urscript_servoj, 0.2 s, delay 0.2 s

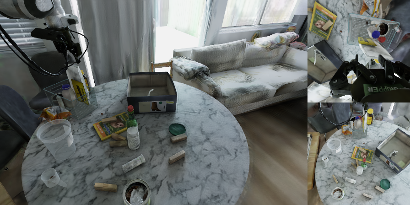R joints 33 15 -12 -99 3 124 7, 625 261 277, 13 5 -99, -23 97 2, 62. Camera 222 -526 570, 67 47 -58, 58 -82 1
servoj([0.5782, 0.2682, -0.2012, -1.7298, 0.0530, 2.1656, 0.1283])
rq_move(65)

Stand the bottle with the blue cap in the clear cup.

servoj([0.6469, 0.2743, -0.1733, -1.7347, 0.0264, 2.0859, 0.3252])
